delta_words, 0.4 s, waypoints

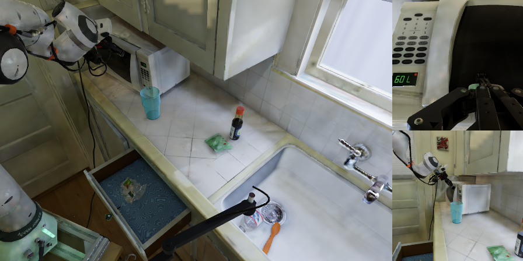R -332 599 1073, 43 78 47, -74 0 67, 0. Camera 827, 1 72 70, 100 -1 0

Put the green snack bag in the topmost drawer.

R left 17 up 5 near 40 tipnear 2 ccw 2 open 40
